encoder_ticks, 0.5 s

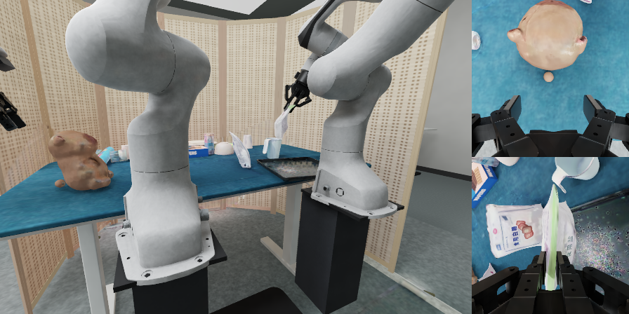R joints 2 -44 -29 -164 13 127 -46, 332 -305 257, 24 44 -87, -40 -77 -50, 12. L joints 35 7 19 -121 -20 108 101, 336 596 203, 6 -42 -90, -99 -14 0, 70. Camera -437 277 251, 89 -39 -22, -40 -92 1
2068,1551,1720,186,2193,3495,1529,12,2450,2131,2260,668,1816,3280,3199,70

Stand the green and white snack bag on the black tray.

2048,1602,1594,199,2120,3442,1331,12,2450,2131,2260,668,1816,3280,3199,70
